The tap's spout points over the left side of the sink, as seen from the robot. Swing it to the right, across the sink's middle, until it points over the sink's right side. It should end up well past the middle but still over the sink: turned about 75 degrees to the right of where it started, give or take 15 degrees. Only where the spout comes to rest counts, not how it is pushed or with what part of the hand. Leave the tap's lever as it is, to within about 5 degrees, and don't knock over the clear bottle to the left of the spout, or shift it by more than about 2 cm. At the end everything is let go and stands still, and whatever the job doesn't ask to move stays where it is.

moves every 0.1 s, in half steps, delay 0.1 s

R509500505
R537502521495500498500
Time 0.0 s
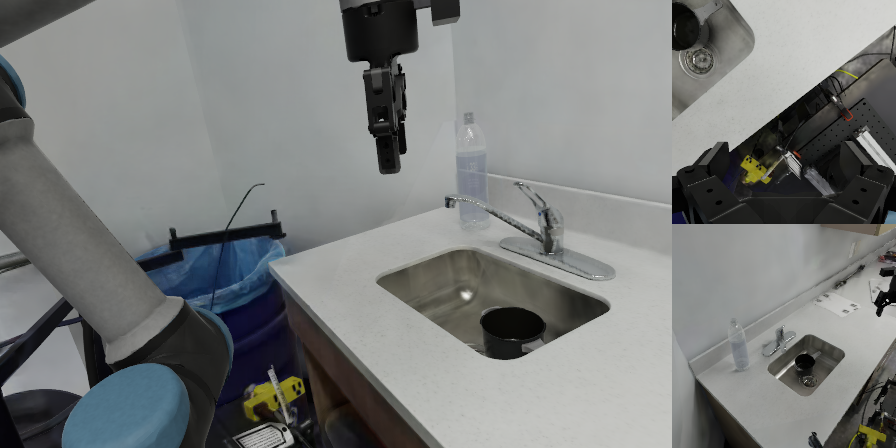C518 R517529373499600501478501402085

R576504551491502493500
R622512594485504489500
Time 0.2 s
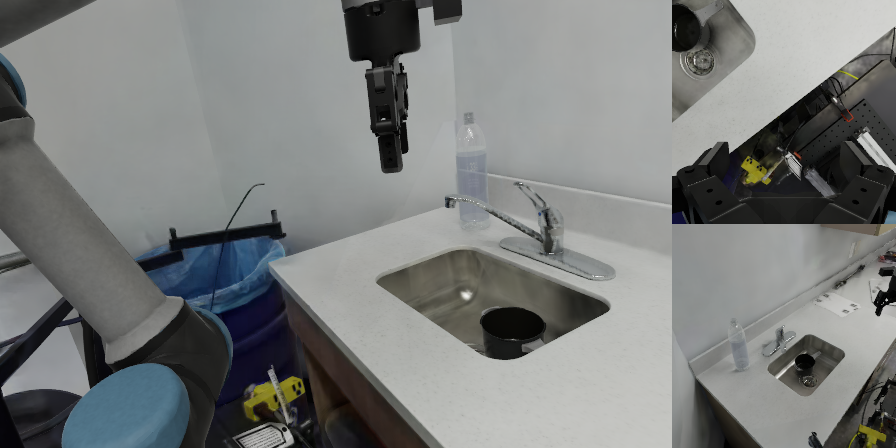C518 R518529374500600501478501402085

R660526648482504484500
R684546711481506475500
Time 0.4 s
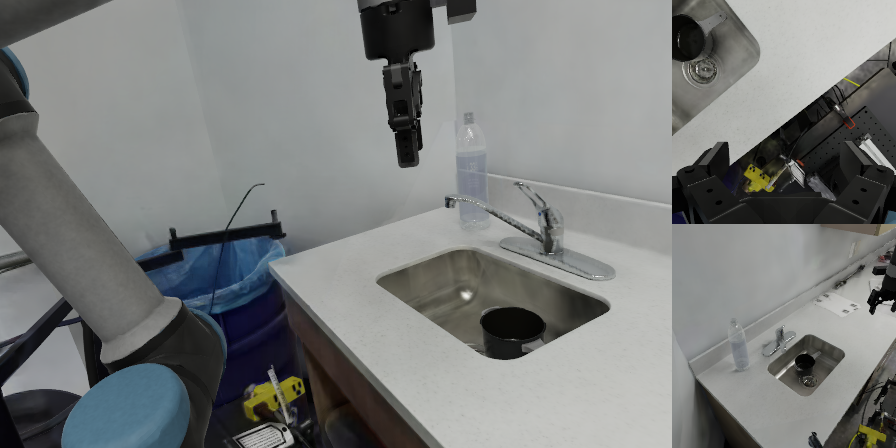C518 R527529380502600497477498403085

R646542684485504480500
R643562733487506475500
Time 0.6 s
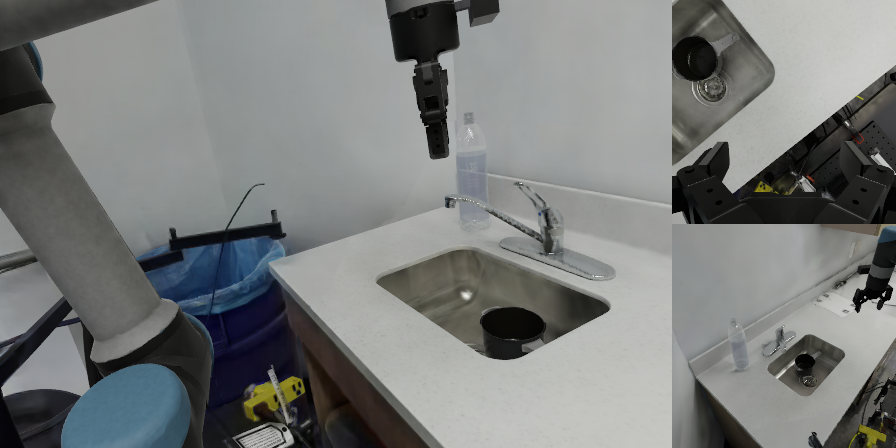C518 R535531389506600494476495403085

R597552680492504482500
R593572732493504477500
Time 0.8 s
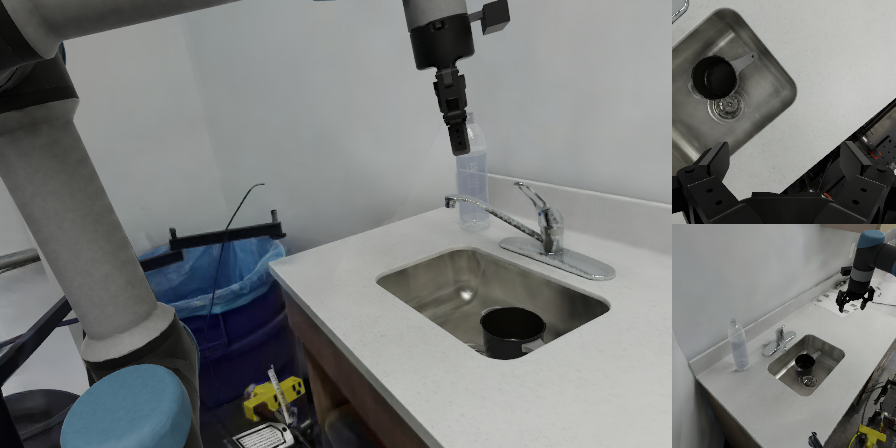C518 R544534401510599491475494403085

R563560682495504483500
R557582734496504476500
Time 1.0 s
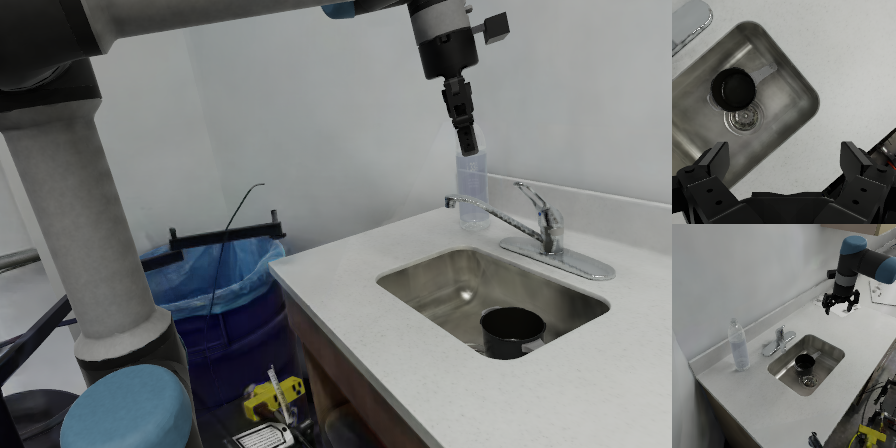C518 R550537413515598490474494404085

R538602772499504472500
R525586726501504478500
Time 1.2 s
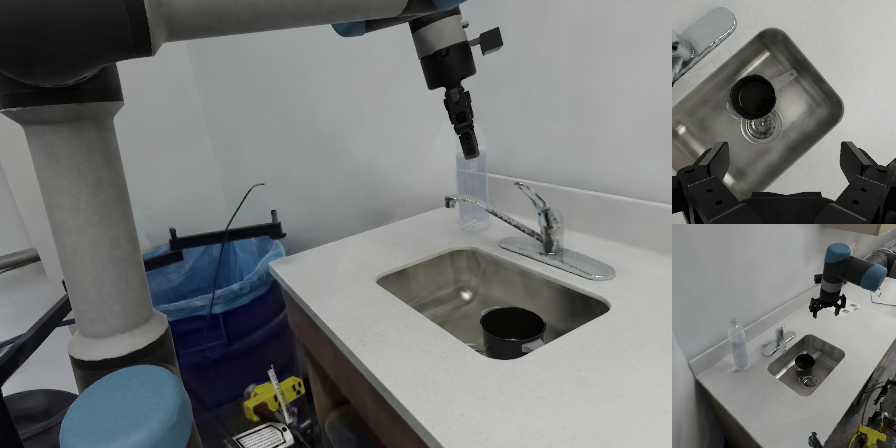C518 R554542426519597488473494404085

R506596741503504477500
R489592722504504479500
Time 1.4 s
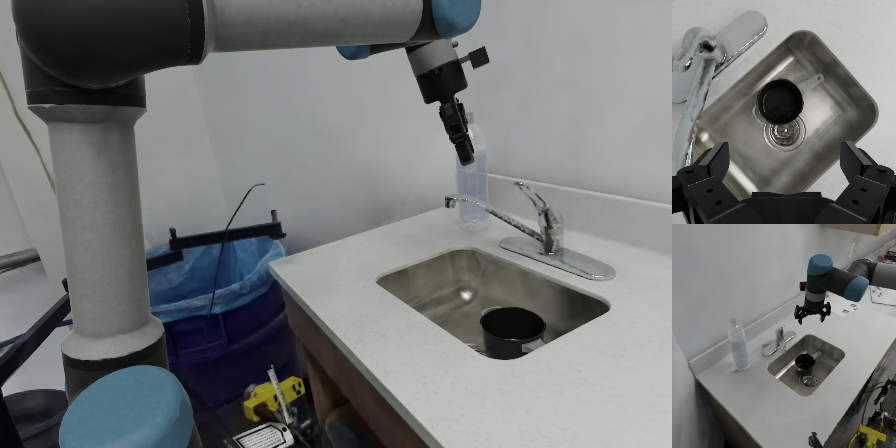C518 R556548445525596489472496404085

R482580685504502483500
R484560633504502488500
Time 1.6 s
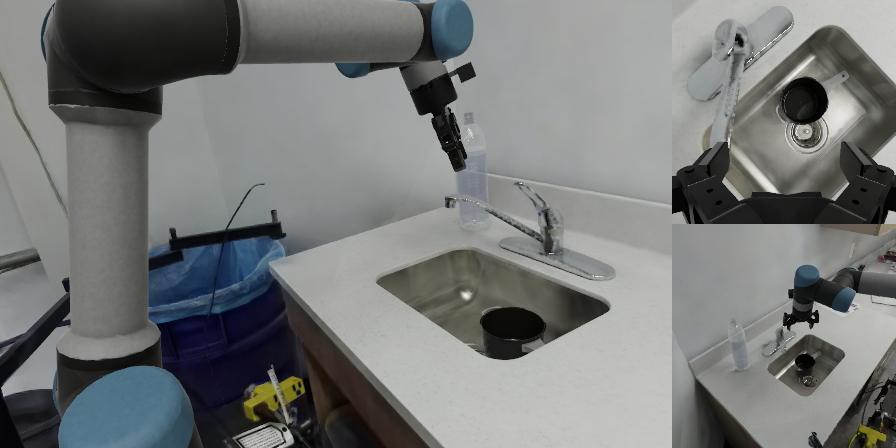C518 R556552454528595489471498404085

R487540582501502493500
R492524542
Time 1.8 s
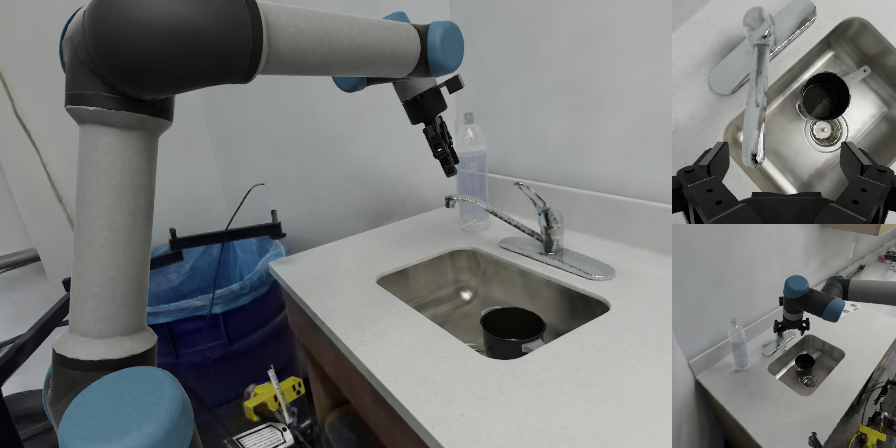C518 R555556464531594490470499404085

R496514521
R498508510
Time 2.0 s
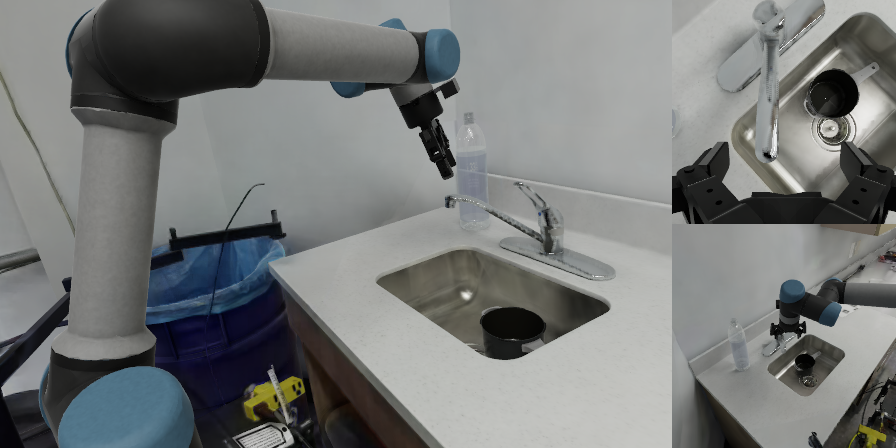C518 R554558467532594490470500405085

R500506504
R499504503
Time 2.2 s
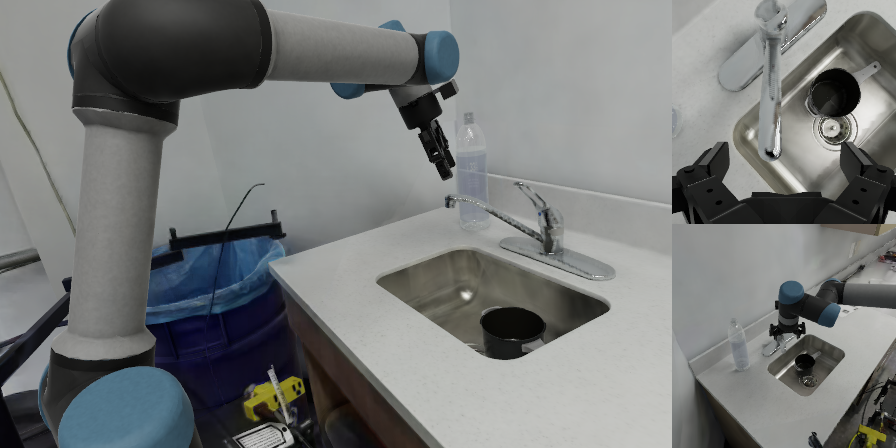C518 R554558468532594490470500405085

hold
hold
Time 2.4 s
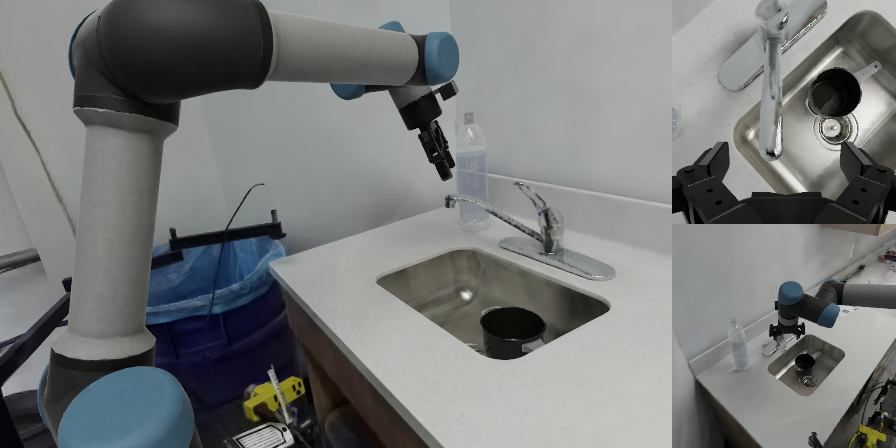C518 R554558468532594490470500405085

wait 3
R503512497
R507522495500498500500
R510534492
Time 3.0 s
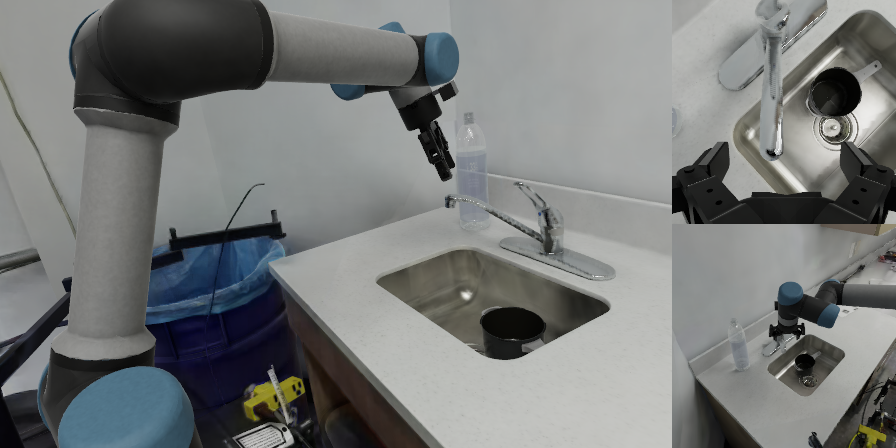C518 R554559468532594490470500405085

R513542490500496500500
R515548489
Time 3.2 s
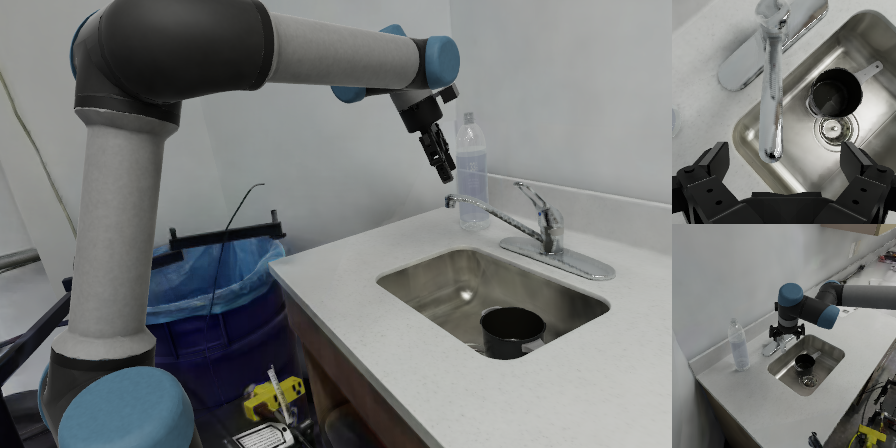C518 R554560468533594490470500405085

R515550489
R515550489500496500500
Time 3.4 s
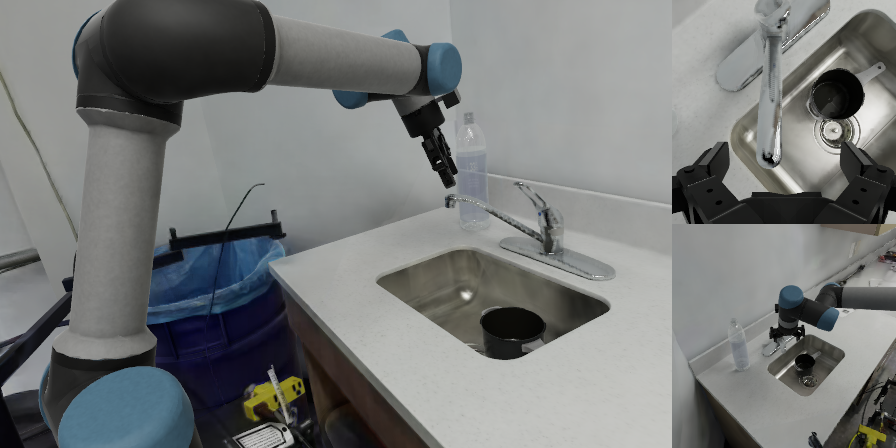C518 R555563467533594490471500404085

R515550489
R515550489
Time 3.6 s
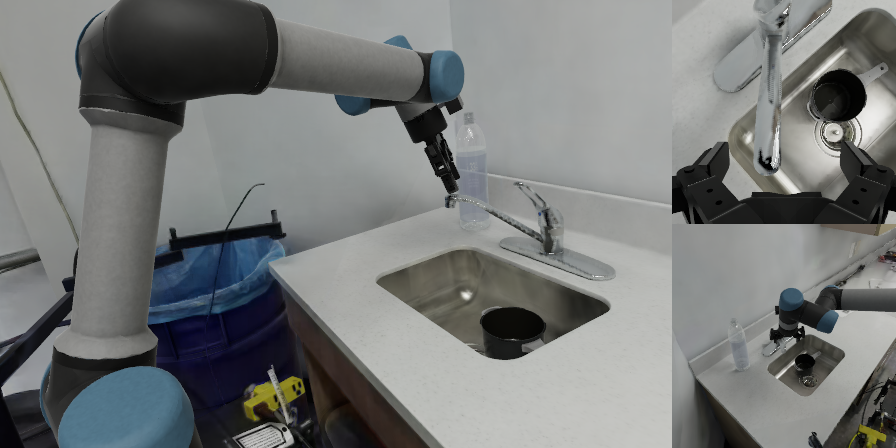C518 R556565467533594490472500404085

R515550489
R515550489
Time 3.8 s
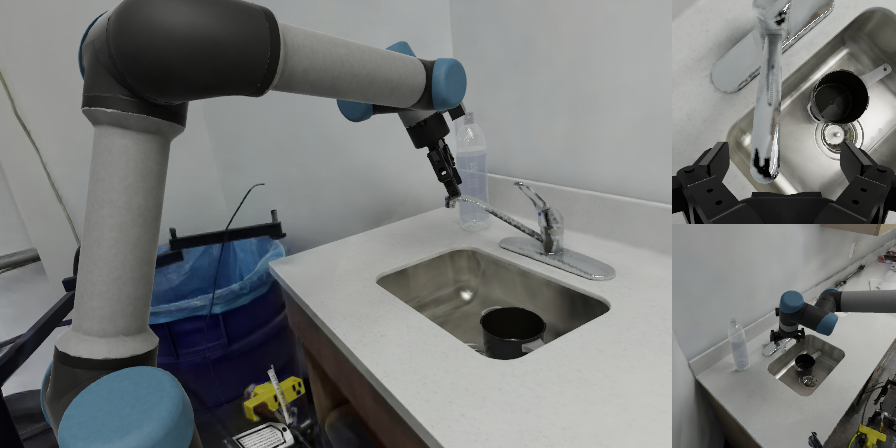C518 R557568466533594490472500404085

R514550486
R511548480
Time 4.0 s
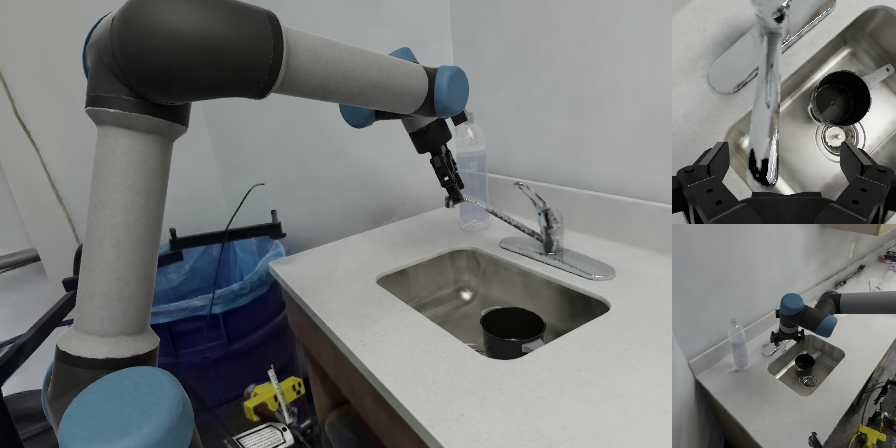C518 R558571466533594491473500404085

R507540471500498500500
R502532462500494500500
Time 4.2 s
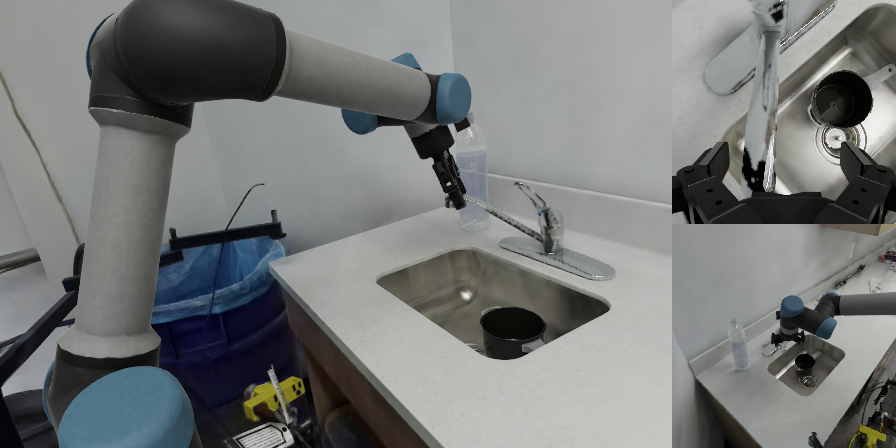C518 R559573465533594491473500404085

R499522457500486500500
R500510452500480500500
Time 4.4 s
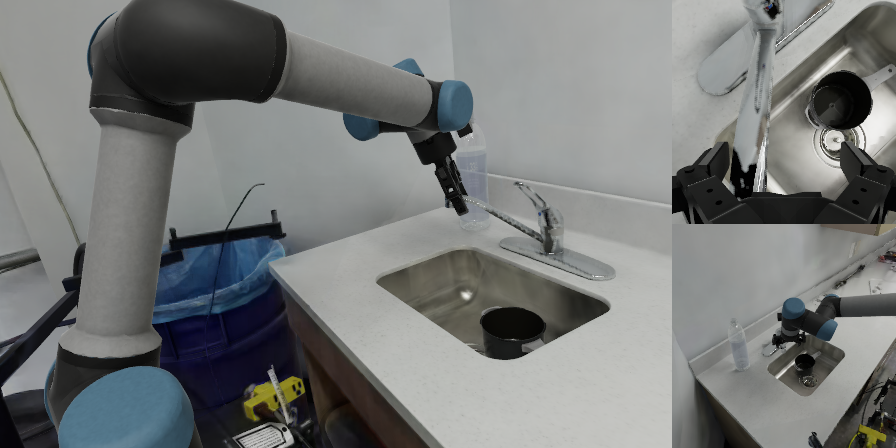C518 R559576463533594491474500404085

R499504451501474502500
R498500449501472502500
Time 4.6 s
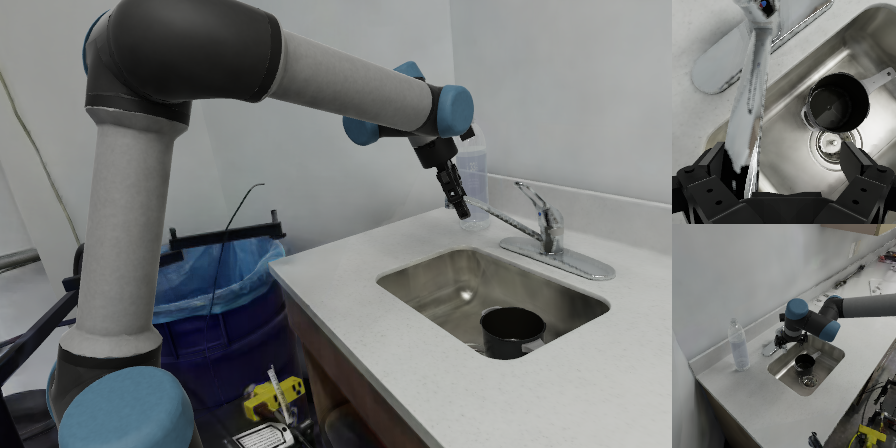C518 R559577460534594492477500403085

R500500448500470500500
R502498449500468500500
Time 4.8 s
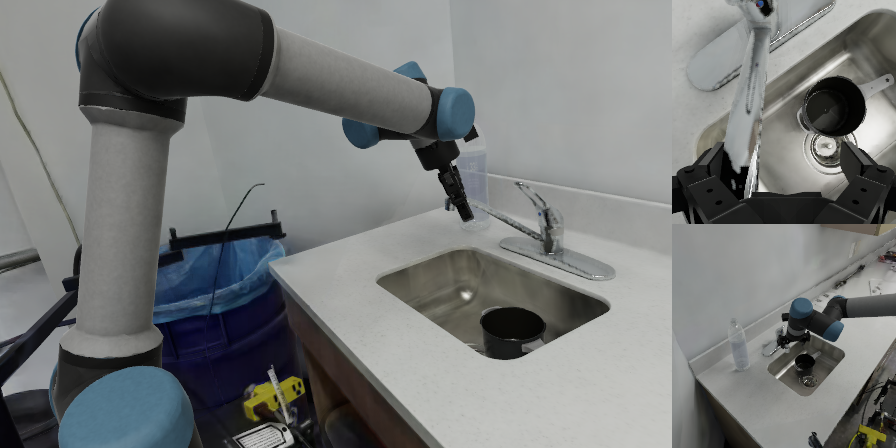C518 R559577458534594494483500401085

R504498448500468500500
R506498448500468500500
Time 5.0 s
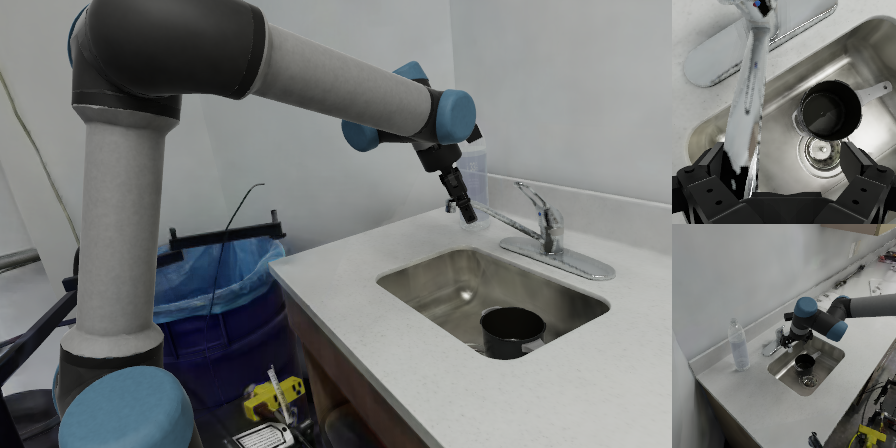C518 R559577455534594496489500401085

R509498449500468500500
R511498448500468500500
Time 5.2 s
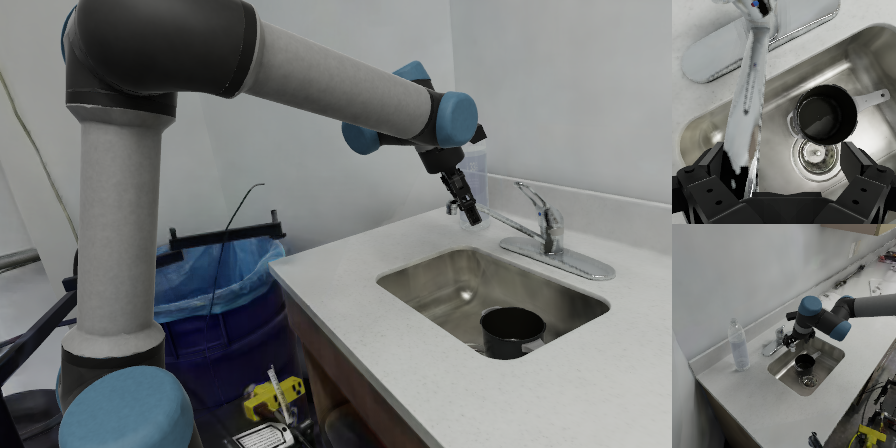C518 R559577452534594498496499400085

R511498450502466499500
R511498450502468499500
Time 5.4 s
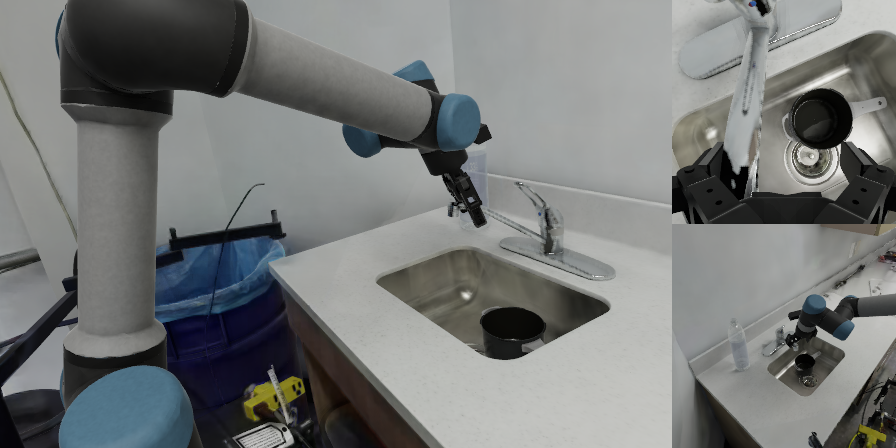C518 R560577448534594501505499400085

R514498451502468499500
R516498450502468499500
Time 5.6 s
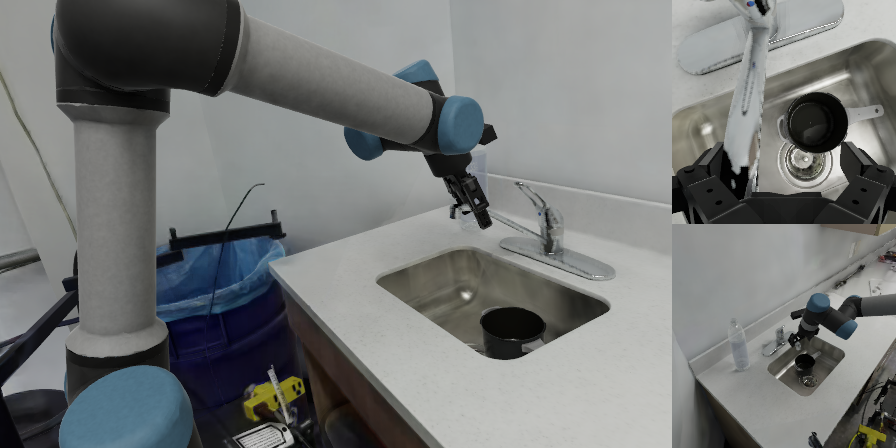C518 R561577445534594504512500401085

R517496452500468500500
R518496451500468500500
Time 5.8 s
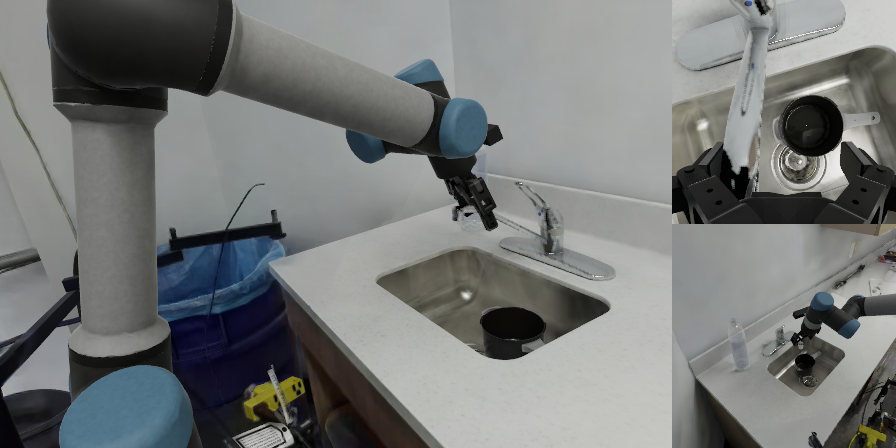C518 R561577443533594506517500401085

R519496453500468500500
R522496454500466500500
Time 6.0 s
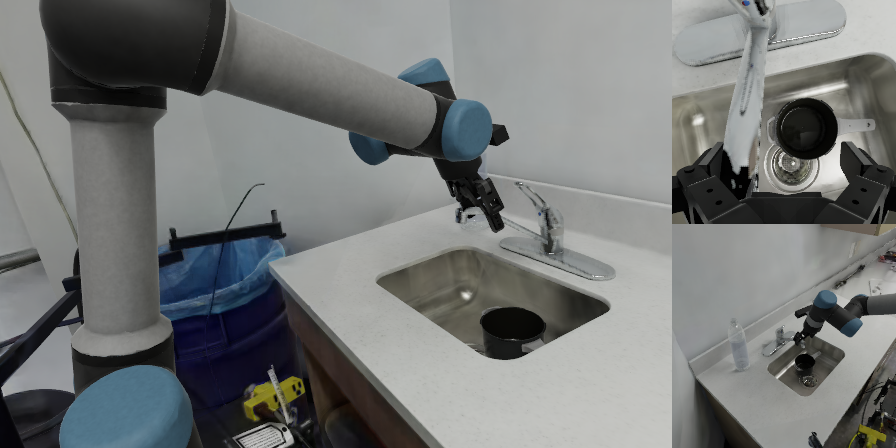C518 R562577441533594508523500403085

R525496455502466499500
R525498455501468497500
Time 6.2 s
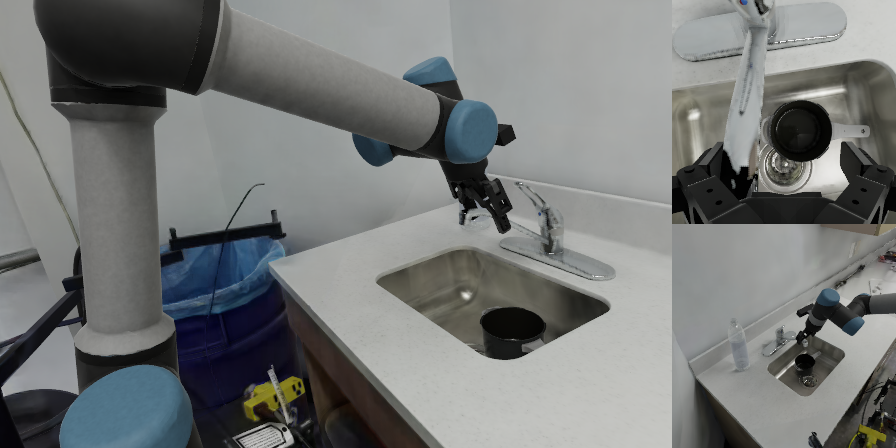C518 R564577438532594510530500405085

R527498456501468497500
R528498458501468497500
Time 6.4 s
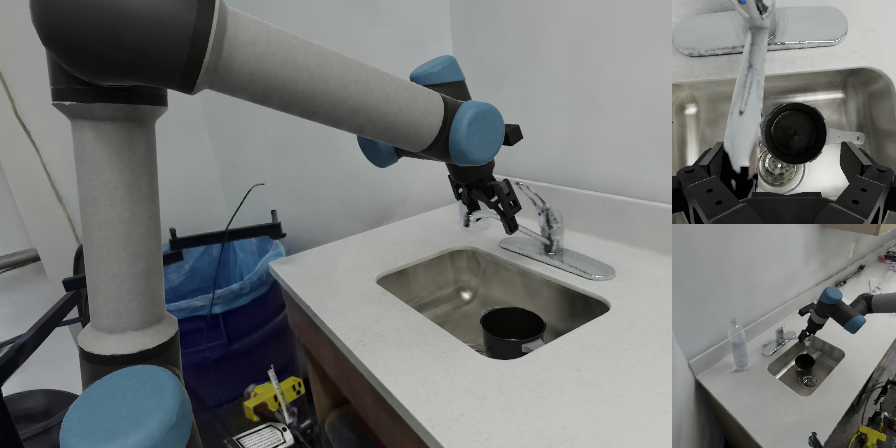C518 R565577436531594512537500407085

R528496458500468500500
R529496460500468500500
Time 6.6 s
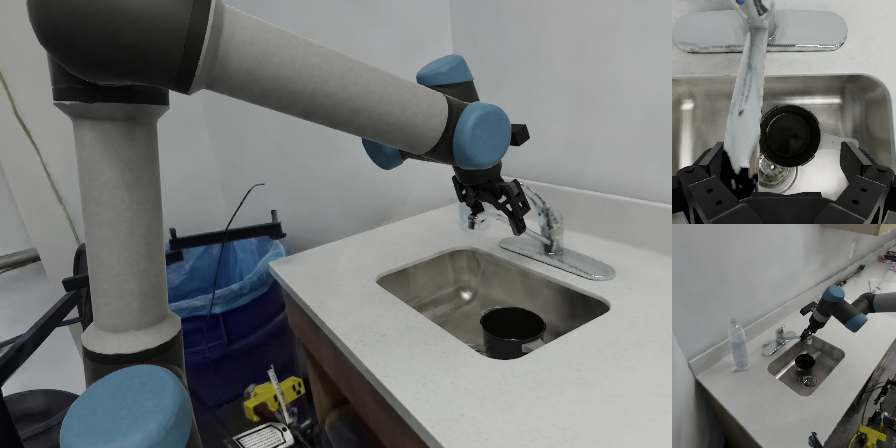C518 R567577433531594514543500410085

R531496461500468500500
R532496463500468500500
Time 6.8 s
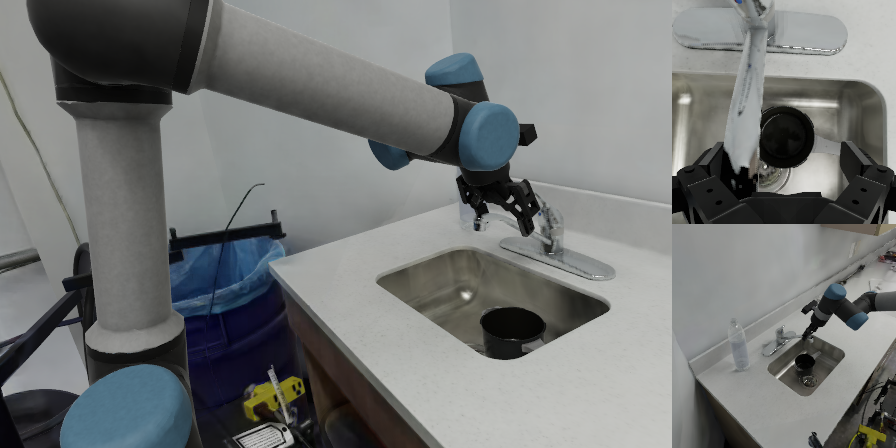C518 R569577431530594516549500413085

R534496462502466499500
R535496464502468499500
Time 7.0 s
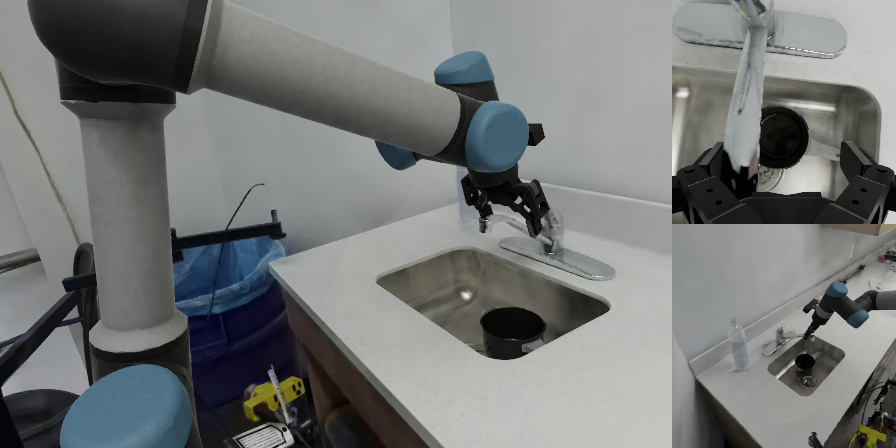C518 R570577429528594518555500416085

R537498465502468499500
R540498466500468500500
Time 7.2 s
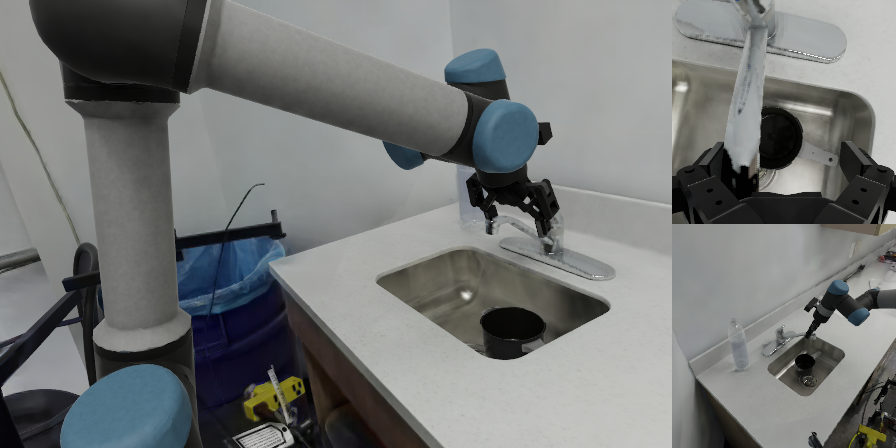C518 R572577427527594520560500420085

R541498468500468500500
R541498470500468500500
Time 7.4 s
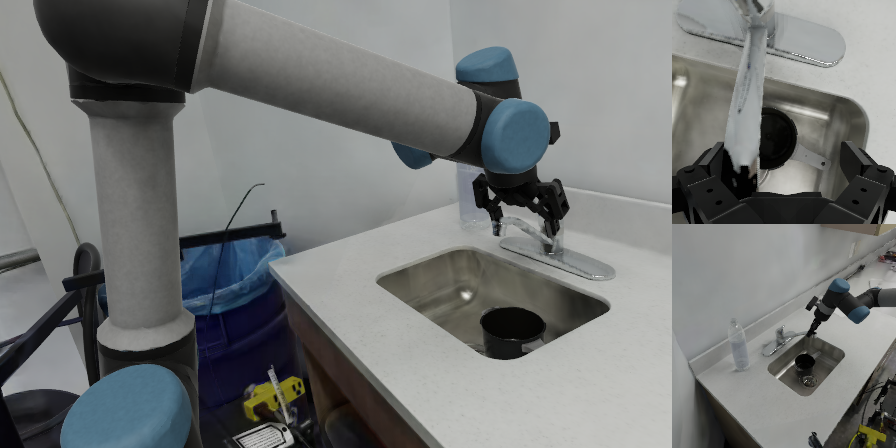C518 R574577425525594522566500424085

R542498471500468500500
R545498473502468499500
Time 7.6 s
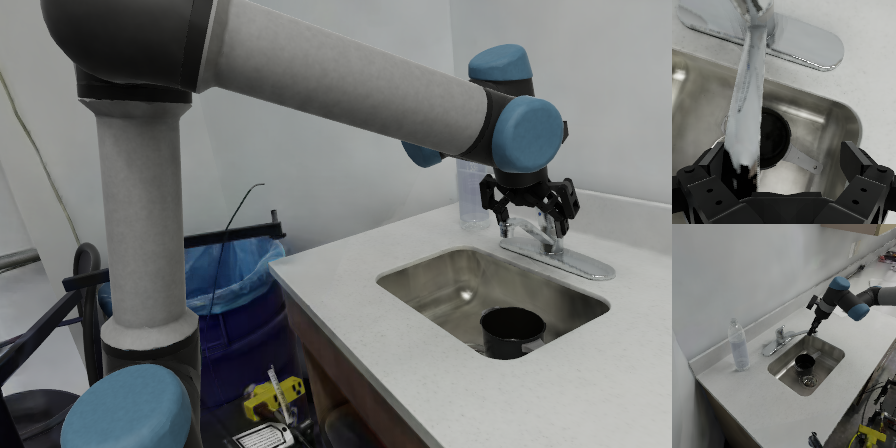C518 R577577423524594524570500429085

R546498474502466499500
R546498474502468499500
